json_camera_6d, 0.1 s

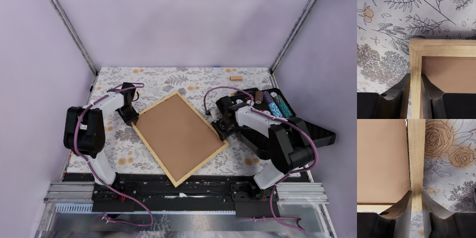R 223 94 899, -12 40 91, 80 -51 33, 16. L -244 24 941, -17 35 92, 79 -51 34, 16. Camera 854, -2 -51 -86
{"right": {"position": [0.223, 0.094, 0.899], "rotation": [-0.592, -0.764, 0.256, 0.797, -0.509, 0.325], "gripper": 0.016}, "left": {"position": [-0.244, 0.024, 0.941], "rotation": [-0.587, -0.786, 0.195, 0.793, -0.508, 0.337], "gripper": 0.016}}

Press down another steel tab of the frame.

{"right": {"position": [0.222, 0.115, 0.878], "rotation": [-0.428, -0.856, 0.291, 0.901, -0.378, 0.213], "gripper": 0.000}, "left": {"position": [-0.225, -0.024, 0.957], "rotation": [-0.442, -0.871, 0.215, 0.891, -0.398, 0.219], "gripper": 0.000}}
